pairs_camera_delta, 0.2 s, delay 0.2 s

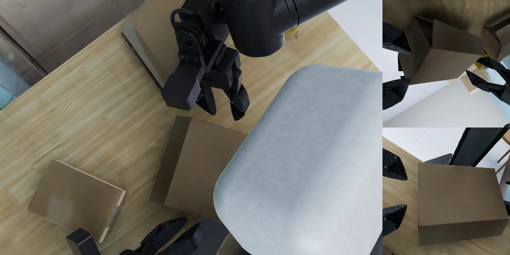R 65 -27 980, 20 57 80, -89 -23 39, 42. L -2 181 946, 70 -53 48, 60 7 -80, 44. Camera 1048, 0 -16 -99

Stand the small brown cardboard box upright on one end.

R: position x=-3 y=+14 z=+30 rotation rx=-0.1 ry=-0.2 rz=-0.2 grip=-1 | L: position x=+2 y=-2 z=+36 rotation rx=-0.4 ry=-0.5 rz=+0.0 grip=-2
